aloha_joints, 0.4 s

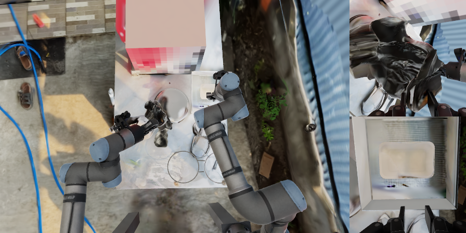R joints -77 -126 -64 -80 90 21, 746 -315 182, 0 0 -100, -14 -99 0, 32. L joints -94 -100 -93 -47 50 -42, 625 4 376, 33 -67 -66, 30 -59 75, 34. Camera 465 -54 1468, 16 -2 -99, -11 -99 0
[-1.633, -1.751, -1.626, -0.824, 0.867, -0.724, 0.38, -1.342, -2.197, -1.124, -1.394, 1.574, 0.359, 0.37]

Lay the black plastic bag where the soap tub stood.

[-1.423, -1.682, -1.527, -1.739, 0.731, 0.287, 0.00, -1.342, -2.197, -1.124, -1.394, 1.574, 0.359, 0.37]
